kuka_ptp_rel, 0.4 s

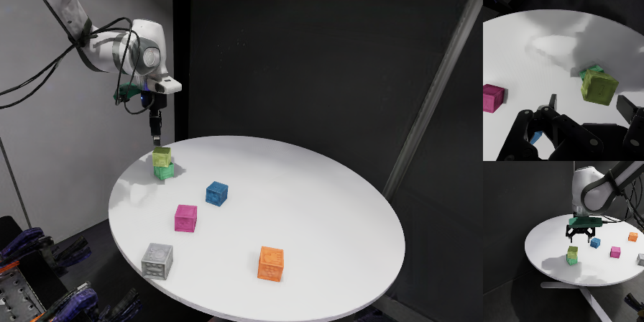R joints 2 22 14 -116 -10 137 62, 584 169 162, 2 -2 -100, 61 79 0, 88. Camera 105 -494 517, 74 50 -45, 60 -79 11

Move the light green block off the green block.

PTP_REL {A1 0.95, A2 3.68, A3 -0.47, A4 3.86, A5 0.65, A6 -0.61, A7 4.27}
